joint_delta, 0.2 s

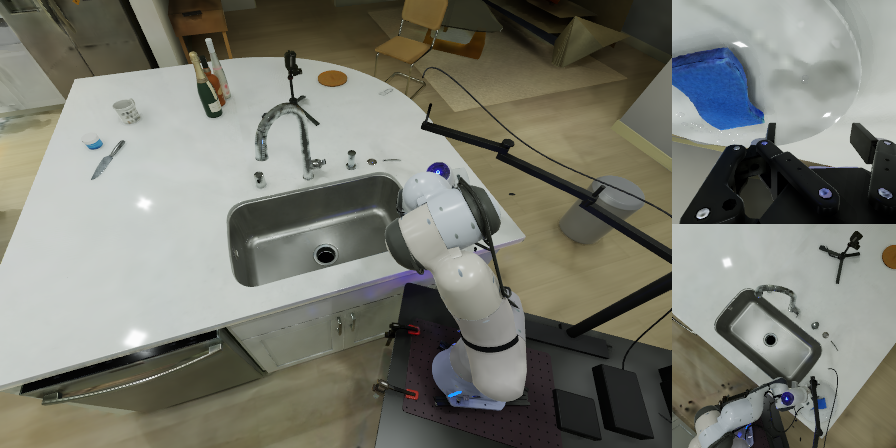R joints -3 34 -68 -136 28 176 25, 609 112 67, 56 -24 -79, 39 92 0, 75. Camera -308 298 978, 58 17 -80, 27 -96 0

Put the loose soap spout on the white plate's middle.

R495560517559510476542499
